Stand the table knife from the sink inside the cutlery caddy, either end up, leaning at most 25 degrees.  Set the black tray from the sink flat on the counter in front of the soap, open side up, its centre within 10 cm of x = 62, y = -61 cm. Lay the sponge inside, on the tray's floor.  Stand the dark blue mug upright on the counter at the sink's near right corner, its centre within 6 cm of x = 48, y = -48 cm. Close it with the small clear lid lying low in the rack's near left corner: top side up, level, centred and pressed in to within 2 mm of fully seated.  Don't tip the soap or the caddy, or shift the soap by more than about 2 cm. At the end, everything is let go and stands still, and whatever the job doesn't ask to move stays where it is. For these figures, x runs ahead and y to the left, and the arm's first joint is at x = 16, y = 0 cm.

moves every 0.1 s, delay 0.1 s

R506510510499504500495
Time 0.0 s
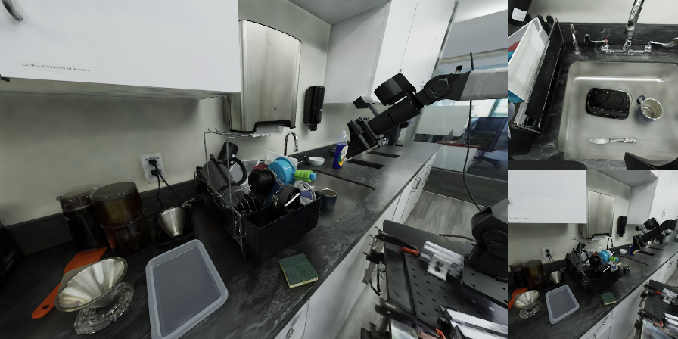C520 R587538389454565560578497563074

R511519521498507499495
R517530527495510498500
R520545527491511496496
R520552525489512496500
R520554523489511496500
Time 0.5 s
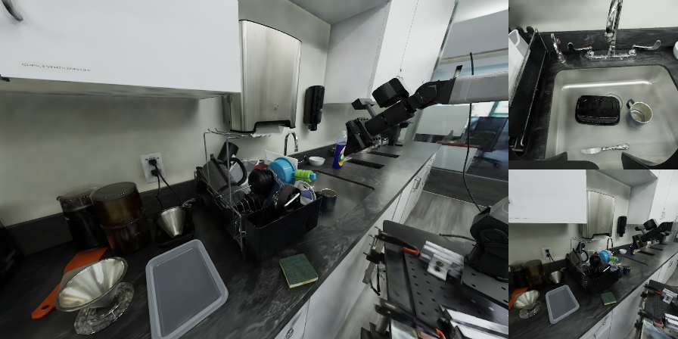C520 R591538398458562566583497555067

R520552523490511496500
R521552523490512496500
R522552522489512496500
R523553522489512496491
R524552522489513496491
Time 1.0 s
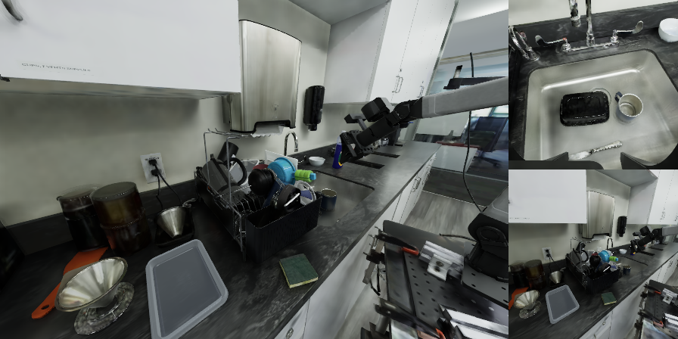C520 R597552412469567567591500542060

R524551522490513496500
R524549522491513496500
R524546524492514497495
R524543524492514497495
R523540526493514497495
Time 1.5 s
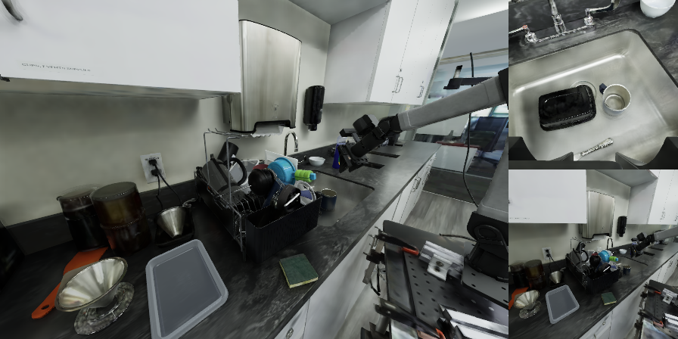C520 R605568422481574565596500528051

R522536530494514498500
R522534530495514498500
R523535529495514498496
R523537528494514497495
R522537528494513497500
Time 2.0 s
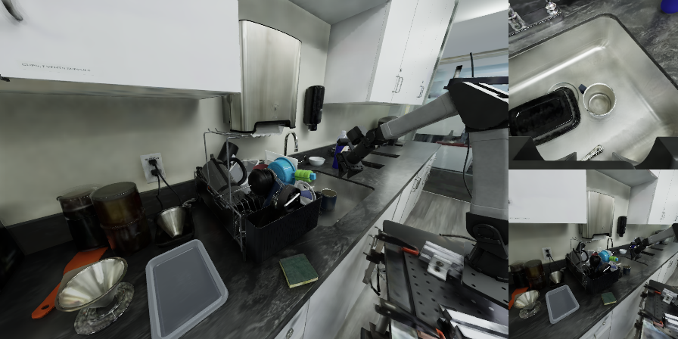C520 R611578433491577563599500514044

R519539527495512498500
R517541526496510498500
R515540523496508498500
R513532515496506498500
R510528512497505498500
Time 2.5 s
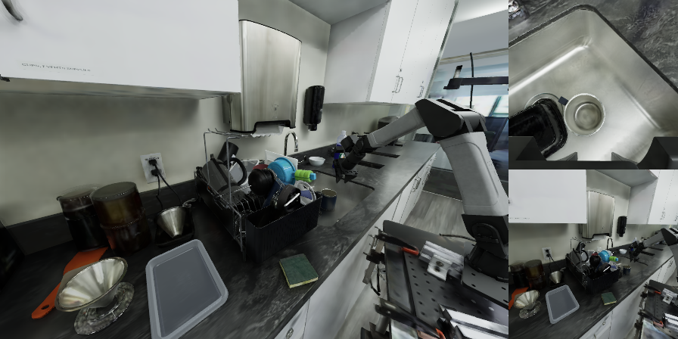C520 R616592445500580560600499502041

R508525512498503499500
R507526511498503499500
R508528507496503499500
R508527505496502499500
R508524504497502499500
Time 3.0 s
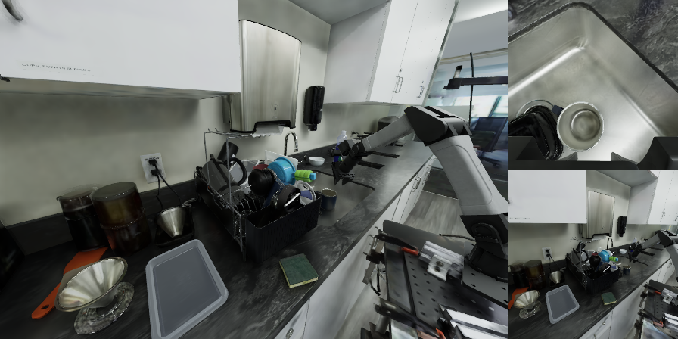C520 R617597451501580560600499500041

R507522503497502499500
R507522503497502499500
R506522503497501499500
R507522502496501499500
R507520500496501498500
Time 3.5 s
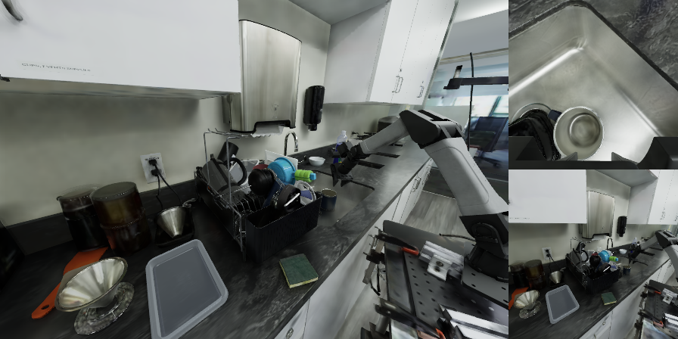C520 R617600453501580561600499499041

R507518498496501499500
R507517496496501499500
R506517496496501499500
R506517496496501499500
R506517496496501499500
R506515495497501499500
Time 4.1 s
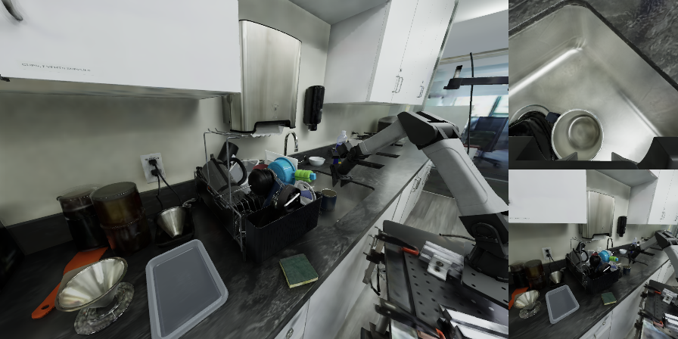C520 R617602454502580560600499499041

R504509496
R502504497
R501503497
R501503497
R501503497
R501503497
R501503497
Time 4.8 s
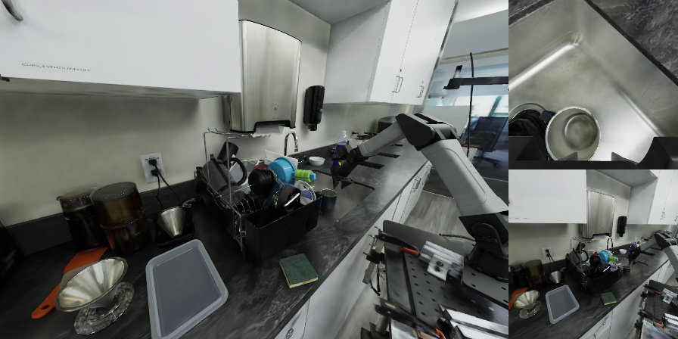C520 R618604454503581559600498498041

R501503497
R501502497
R500502498
hold
hold
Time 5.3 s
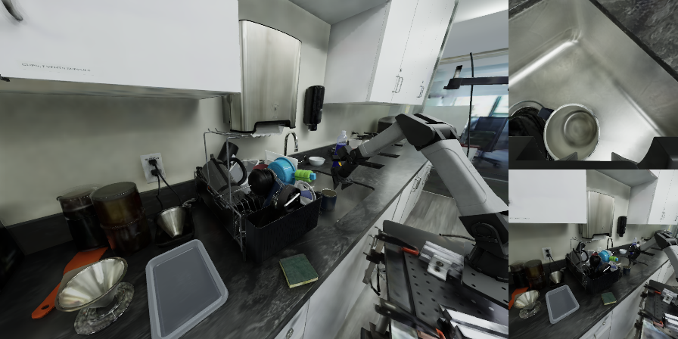C520 R618605453503581558600498498041

hold
R503509505
R506518509500501499500
R507519508
R506518510
R503509517
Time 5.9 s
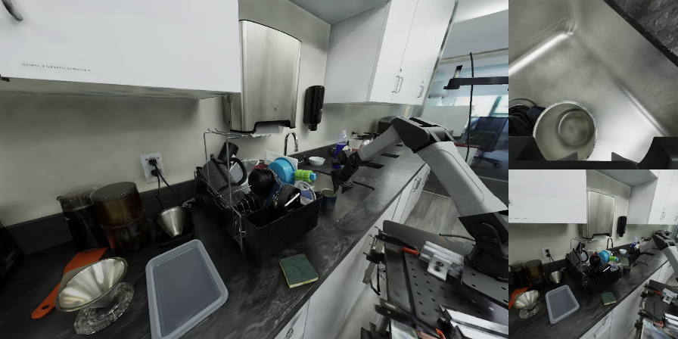C520 R620612452504583556600497497041

R501502522504500500500
R501499518504500500500
R501499516504500501500
R500498516503500501500
R500499516
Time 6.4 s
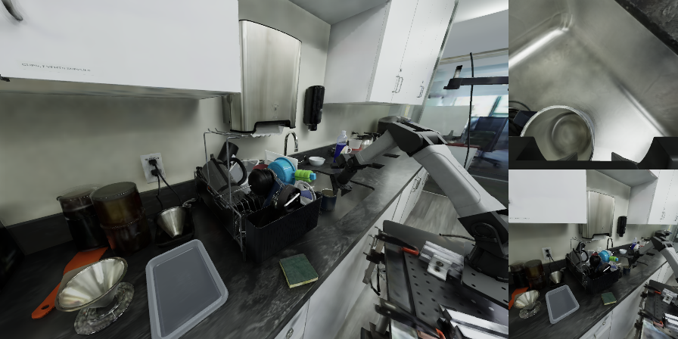C520 R621616455505583556600497496041

R499500516
R499500515
R499501514
R499498513503499500460
R499495512503499500460
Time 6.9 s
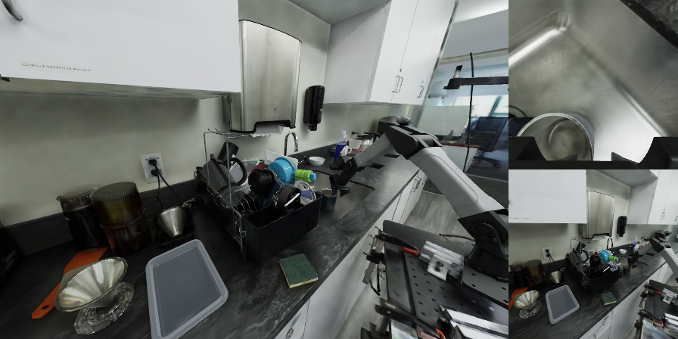C520 R621619457505583556600497496033

R499493512503499500474
R499494509502499501494
R500495509
R499495509
R499495508
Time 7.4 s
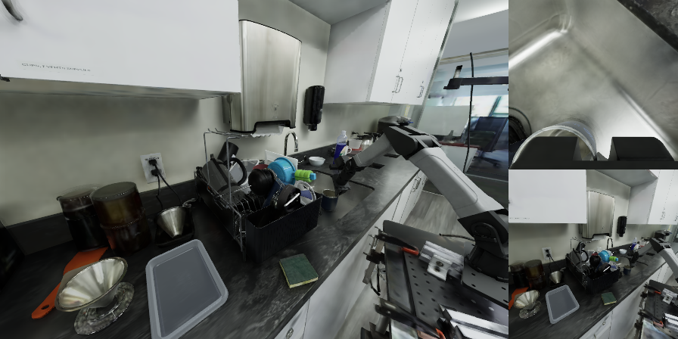C520 R621619458504582557600497497004

R500495506
R500495504
R500495503
R499496503
R498496503
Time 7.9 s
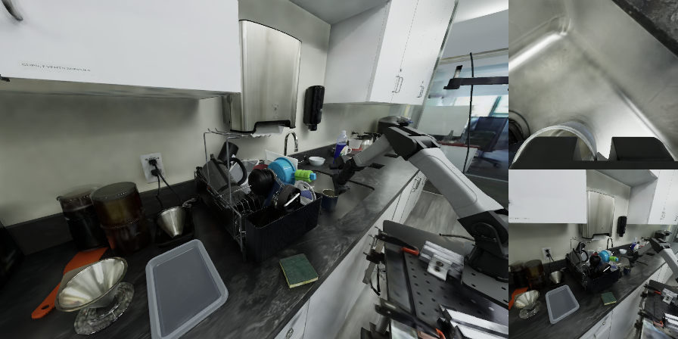C520 R621619459504582557600497497004

R498496502
R498496502
R498496502
R498496502
R499496502
R499496501
R499497501
R499497501
R499497501
R499497501
R499497501
R499497501
R499498501
R499498501
R499498501
R499498501
R499498501
R499498501
R499498501
R500498501
R503484500
R507470500
R514452501
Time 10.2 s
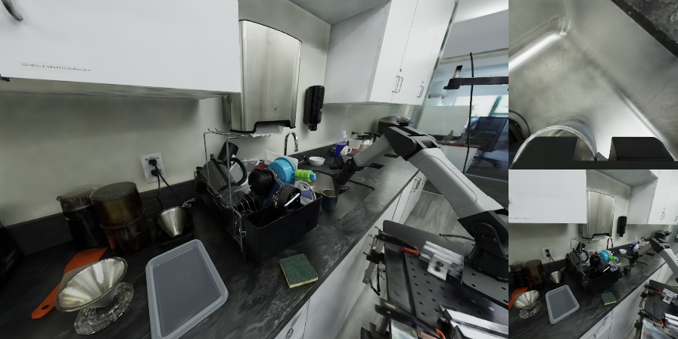C520 R621619459505582557600497497004

R519433507504501500496
R525417512507501501496
R518432515509500501496
R519435511508499501496
R520440503503499500496
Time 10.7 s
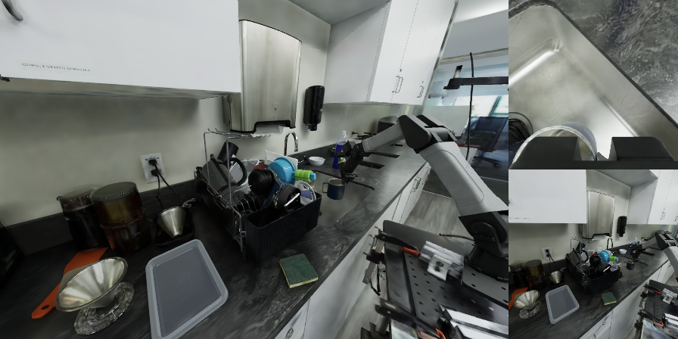C520 R628601459506583555600496494004

R525438497
R534437502504500501496
R541437505507500501496
R545451504506500501496
R545468501504499500496
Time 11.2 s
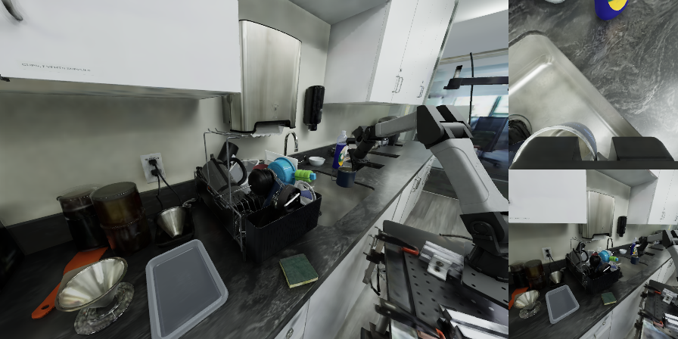C520 R641580459507583555600497492004

R542482498502498500496
R540491495
R539491496502497500496
R541490498503498500496
R528490499502498500496
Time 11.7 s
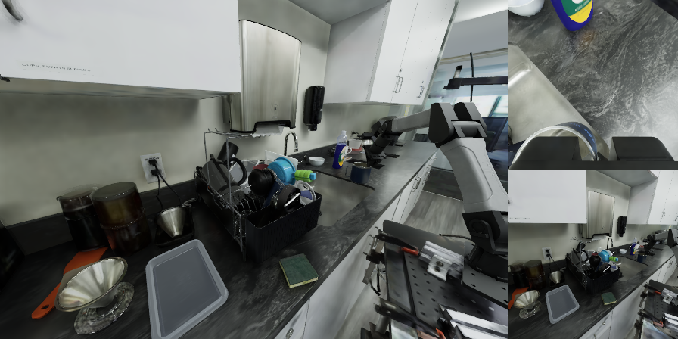C520 R658576458508583556599497489004

R529490501502498500496
R531493501502497501496
R536499500501497501496
R530506497
R532513497
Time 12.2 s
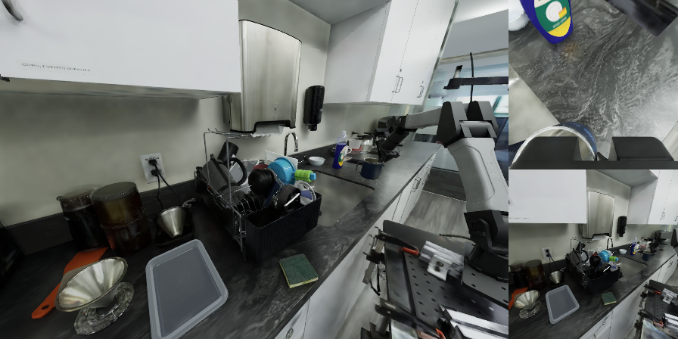C520 R673570458509580559599497489004

R532518497497498502496
R536519498497498502496
R529518497497498502496
R529515498497498501496
R524514499498498502496
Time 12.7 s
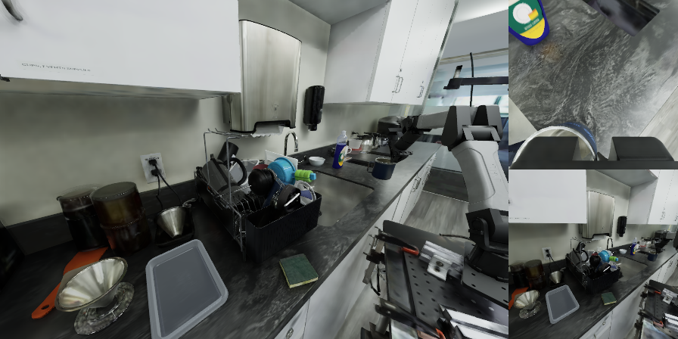C520 R690570457511580559599497486004

R522514501498497502496
R520516499498498502496
R518517498498498502496
R513517498498498502496
R507520499497498502496
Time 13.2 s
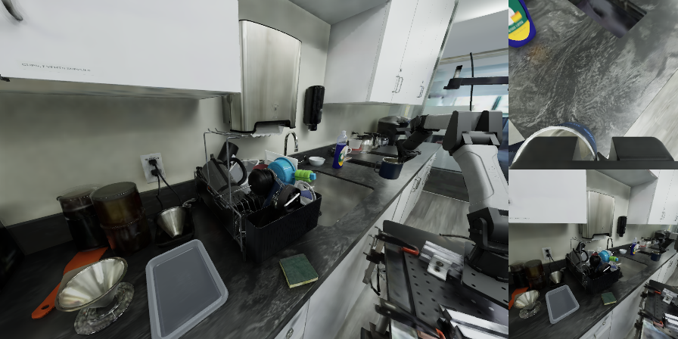C520 R699570457511580559599497486004

R504522500497498502496
R502525500497498503496
R502526499497498503496
R503526499498498503496
R504527498498499502496
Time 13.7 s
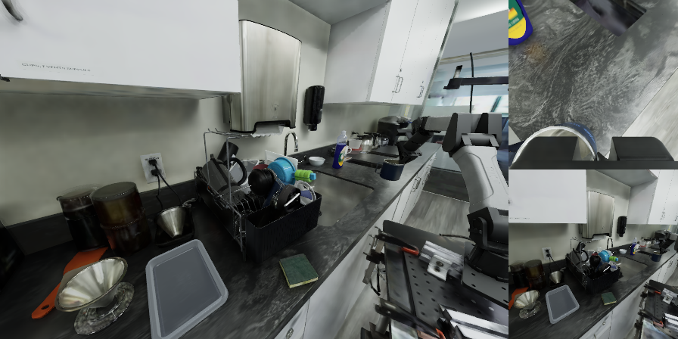C520 R700571457511580560599497487004

R502528495496499503496
R499529491494499504496
R499526492494499504496
R498526493494499504496
R498525493495499504496
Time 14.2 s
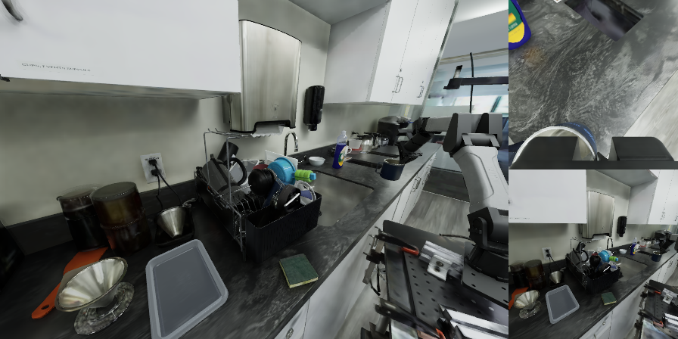C520 R702572458511578561599496486004

R499524495496499503496
R499522495496499503496
R499518496496499502496
R499512497
R498505498
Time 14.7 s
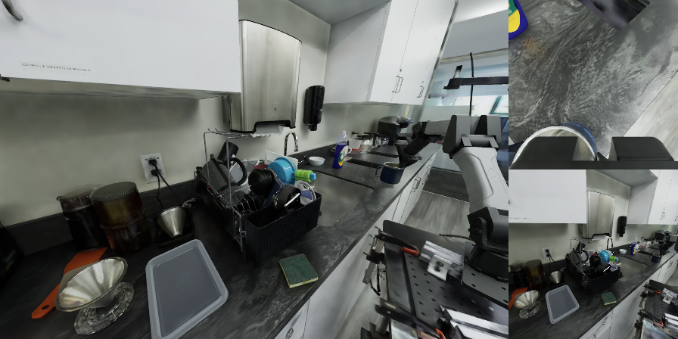C520 R702577457509581558599498487004

hold
R499497500
R500496501
R500496501
R500496501
R500496501
R500496501
R500496501
R500496501
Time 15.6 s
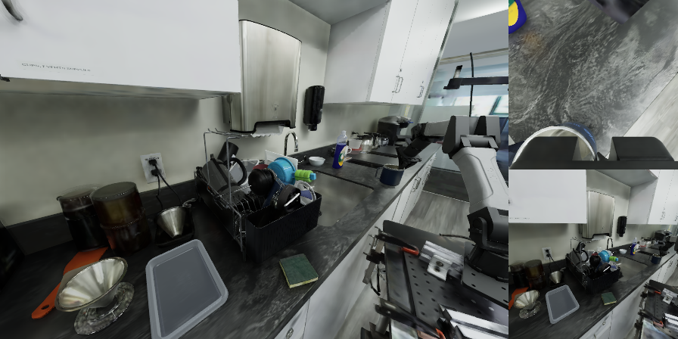C520 R701579456508582557599499488004

R500496501
R500496501
R500496501
R500496501
R500496501
R500496501
R500500501
R501504501
R500508501
R499513498
R498517495
R498515496
R499508497499500500531
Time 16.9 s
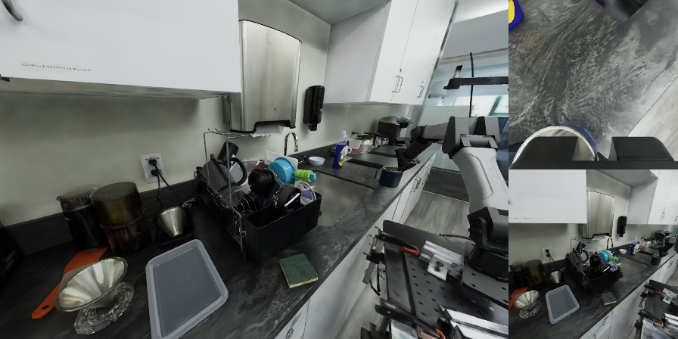C520 R702582457508581558599499488004

R498507496499500500532
R498507494498500501525
R497507493
R498507493
R498507493
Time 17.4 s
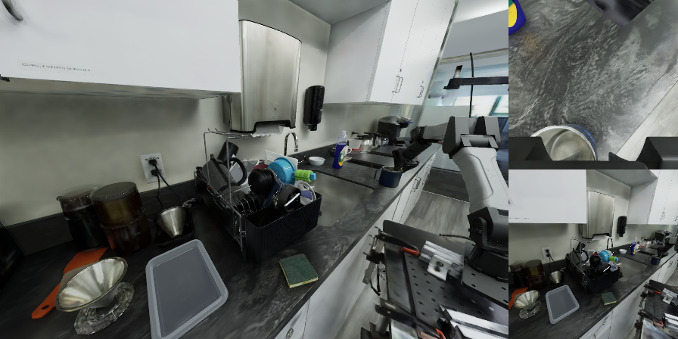C520 R702582458508580560599499488035

R499507493
R500504495
R499485491
R499467486
R501451484
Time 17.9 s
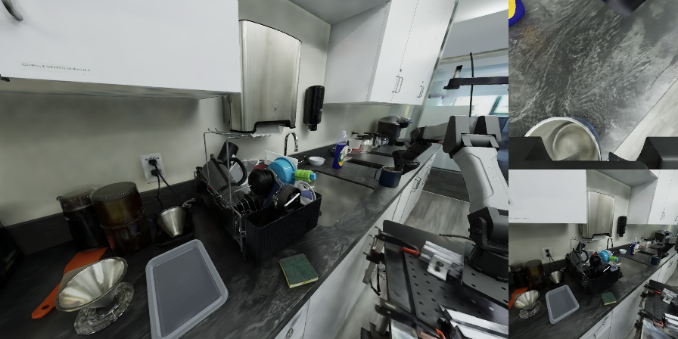C520 R700583455506583556599501488035

R503442486504501497500
R492456497505498499500
R478471506504496501500
R464487511503493504500
R468495511502494504500
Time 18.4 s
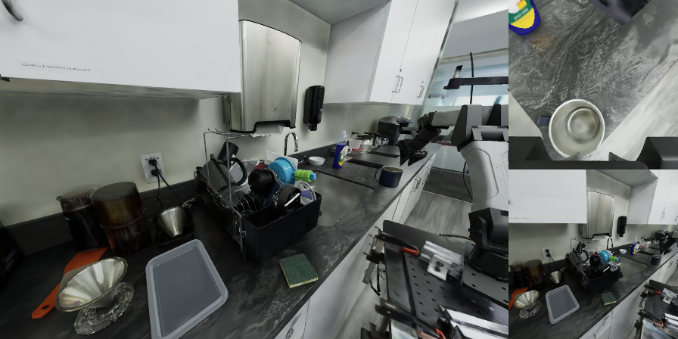C520 R697568449505583556599501489035

R460497511501493506500
R457498509500493507500
R453499507500493508500
R462500507500495507500
R460499506500494507500
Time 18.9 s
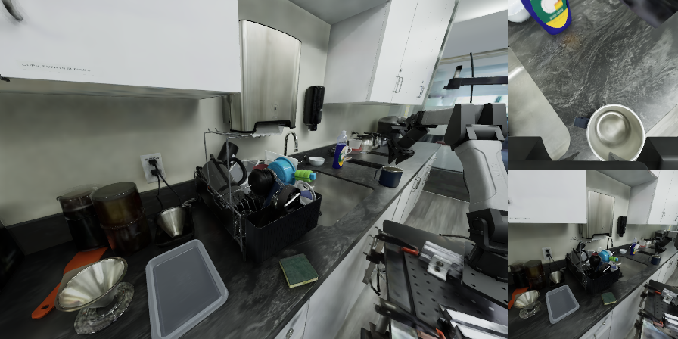C520 R682567452495583556600508498035

R458499506500494508500
R453500506499493508500
R460500505499495507500
R459501505499494507500
R459502506499494508500
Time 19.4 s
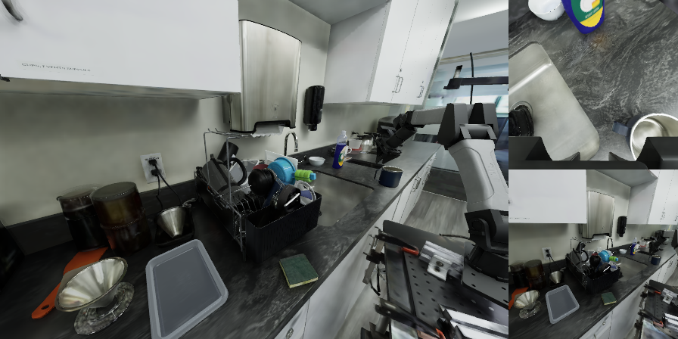C520 R667567454484582555599515506035

R454503506499494509500
R462503505499495507500
R461509505498494507500
R460514506498494508500
R457519507498494508500
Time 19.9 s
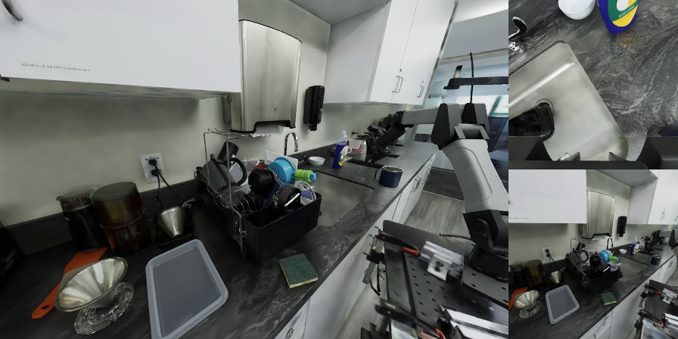C520 R654566456475581553597522513035

R454529507497493509500
R454537505495492509500
R456542504495493509500
R470539503494495507500
R471547500492495507500
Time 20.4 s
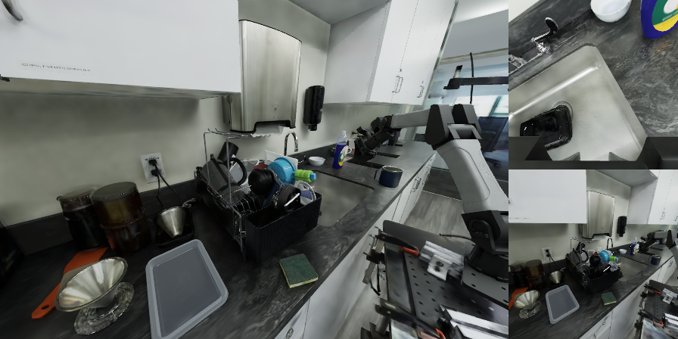C520 R639568459463576553593528523035

R470551501493495507500
R465556502493494508500
R468551498492495507500
R467551498492494507500
R466551499493494507500
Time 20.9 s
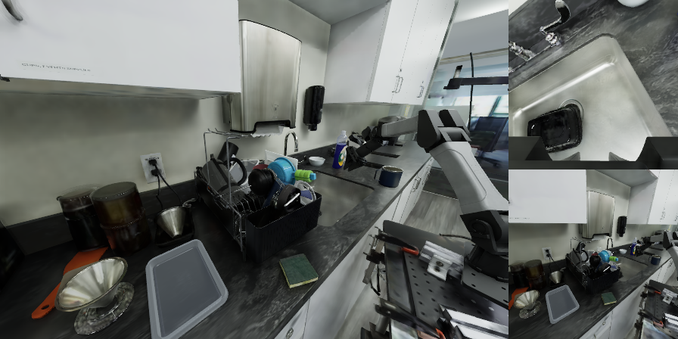C520 R629579460455574549589535529035

R464554501493493507500
R470550497492495506500
R469550497492494506495
R467547500494494507495
R465548501495494507500
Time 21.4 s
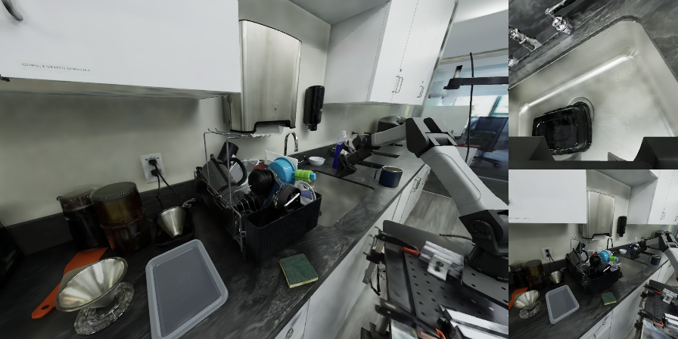C520 R617591461446572543584542534031

R469542502495495506500
R472536502496495506500
R476529505498496505500
R479526506499496505500
R480526505498497504500
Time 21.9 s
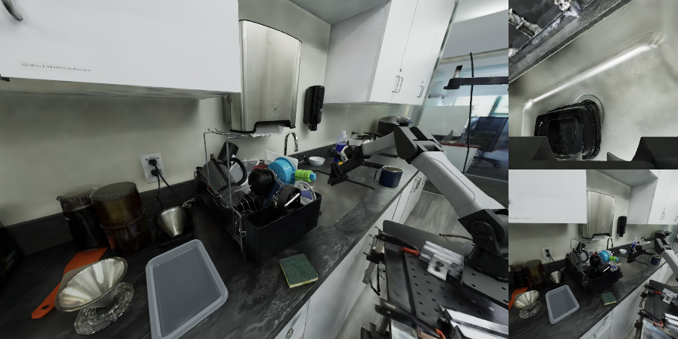C520 R608601460439570537579549538030

R481526504498497504500
R483525503498497503500
R485523503498498503500
R486522503499498503500
R486522503499498503500
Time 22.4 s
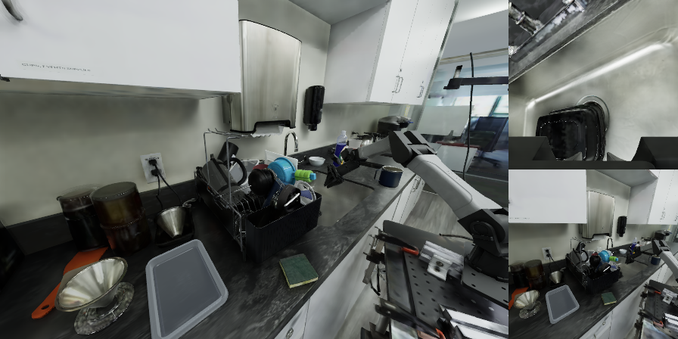C520 R604605461436568535576551540030

R486523502498498502500
R487523501497498502500
R489521501498498501500
R491519500
R493518500
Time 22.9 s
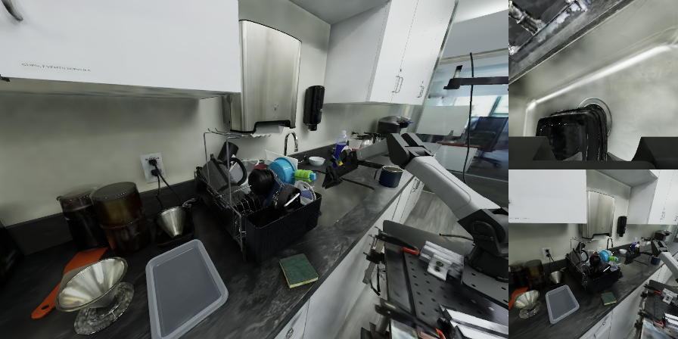C520 R602607462435567535575552541030

R493518500
R493518500
R494517498
R496512497
R499504500
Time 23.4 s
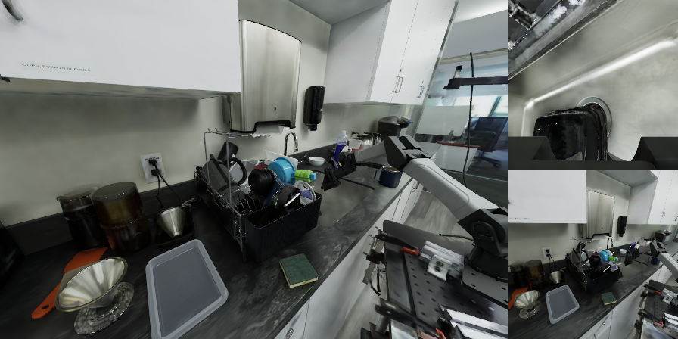C520 R601610462434567533574553541030

R500499502
R501497503
hold
hold
hold
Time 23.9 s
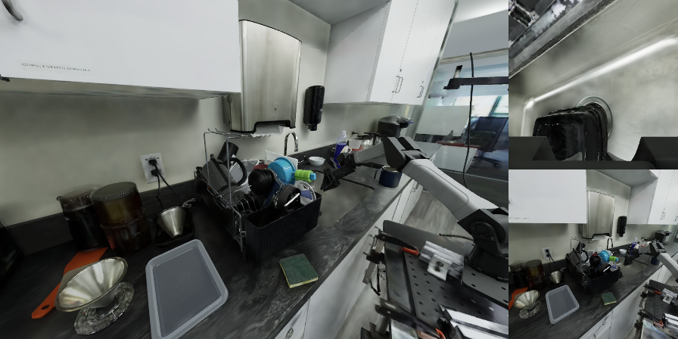C520 R600611462434567532574553541030

hold
R500514502501501501500
R498529504
R498540500499501501500
R498545494497501501500
R498537495
R498521494
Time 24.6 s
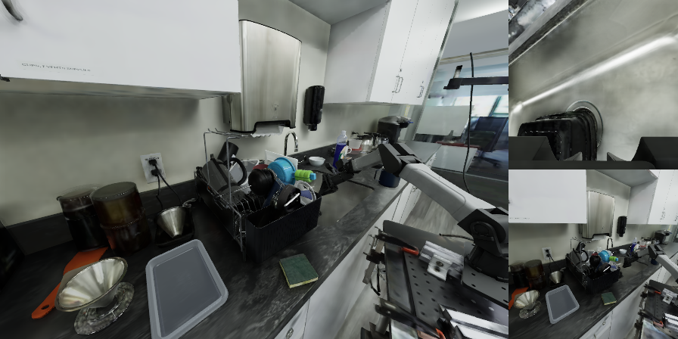C520 R599621465433565536574552543030

R498518495498500501500
R497517496
R497518496
R498517495
R497514497500500500500
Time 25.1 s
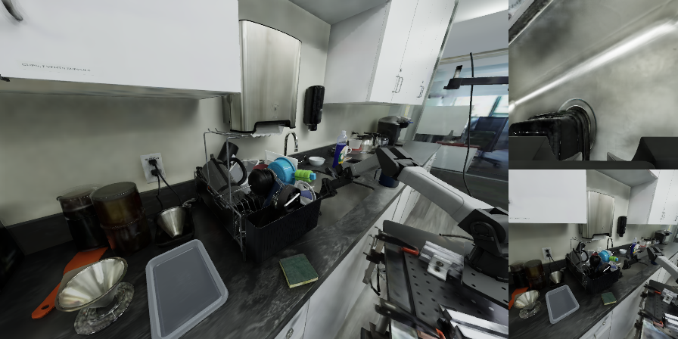C520 R599628464433564536573553542030

R497510500
R497509499
R497513496
R497511496
R497507497
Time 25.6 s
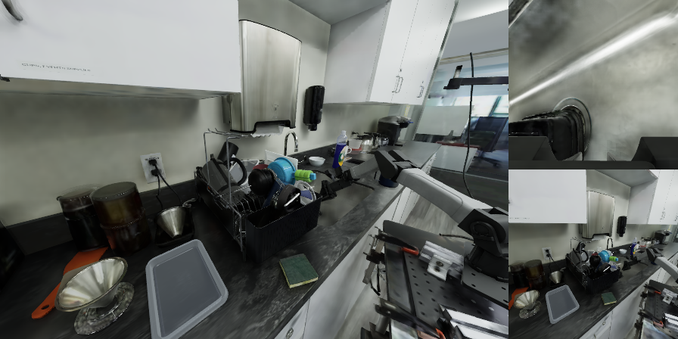C520 R599631465432564537573553542030

R497502499
R497500500
R497500500
R497500500
R497501499
R499501500
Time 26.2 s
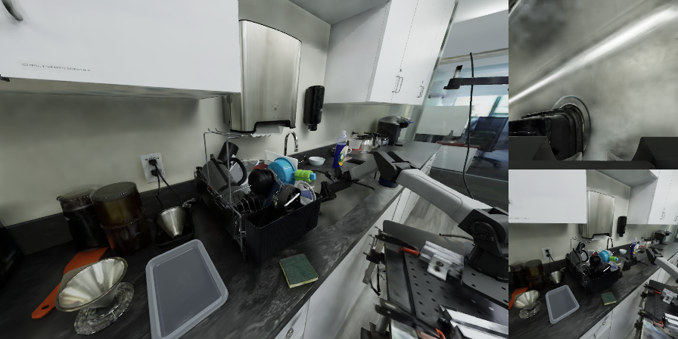C520 R598632464432564537573553542030

hold
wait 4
R493501495
R485501490
R478502483498499500500
R473500478496498499500
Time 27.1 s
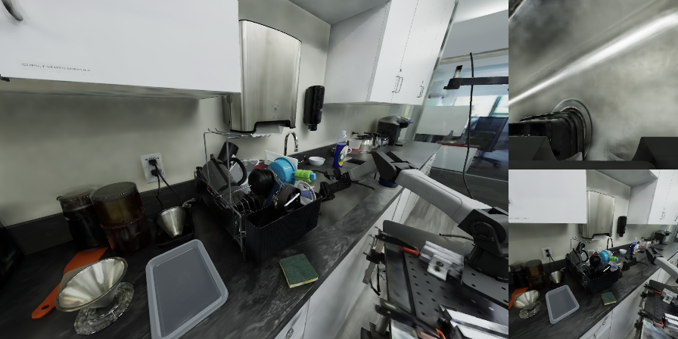C520 R596634464432563538573553544030

R470490485498496499500
R464490483496494498500
R461490484496492498500
R500500500500500500500
R500500500500500500500
